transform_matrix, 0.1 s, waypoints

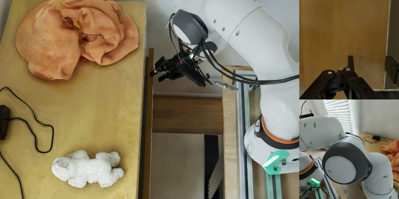R 350 -395 -292, 75 22 -63, 64 4 77, 50. Camera 308 432 1033, 4 -48 -88, -100 -9 0
matrix: -0.196 0.637 0.746 0.350 0.974 0.037 0.224 -0.395 0.115 0.770 -0.628 -0.292; gripper: 0.050

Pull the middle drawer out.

matrix: -0.186 0.794 0.579 0.285 0.966 0.042 0.254 -0.405 0.177 0.607 -0.775 -0.301
